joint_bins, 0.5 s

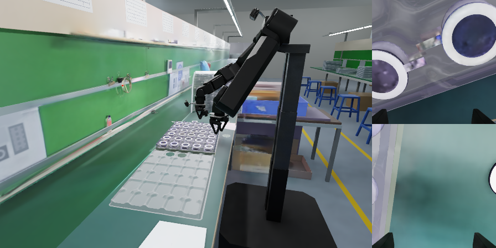R joints -42 32 79 -84 -67 -36 65, 397 -171 61, -1 2 -100, 27 -96 -3, 57. L joints 30 -26 -90 106 45 63 -73, 237 86 61, 0 2 -100, -36 -93 -2, 59. Camera 113 1248 472, 25 -92 -31, -97 -26 0

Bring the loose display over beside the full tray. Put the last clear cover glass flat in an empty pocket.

121 128 123 159 120 157 124 146 127 160 106 120 123 165 126 156
